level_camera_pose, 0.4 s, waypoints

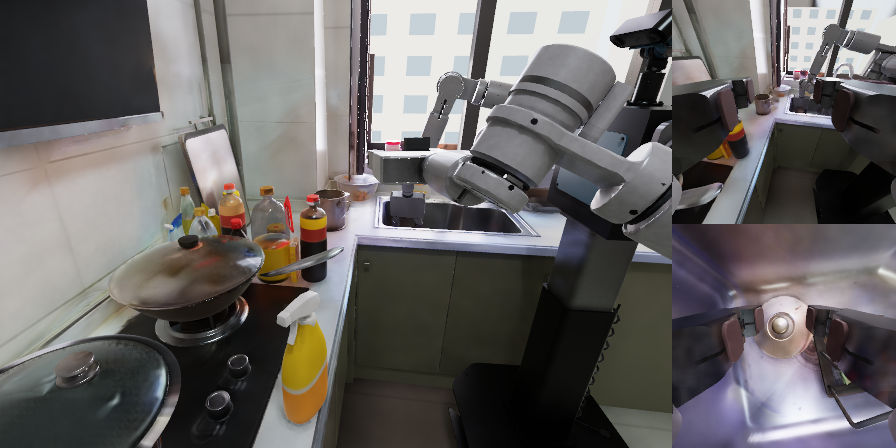R 357 707 1533, 14 91 39, 95 -1 -32, 75. L 140 147 736, -1 14 99, 100 1 1, 102. Camera 767, 0 38 92, 100 0 0
R589677633514591539595499468075 L535537434499514599600501501102

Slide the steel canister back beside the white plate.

R587658629513591538595500468101 L536538435500514599600500500100
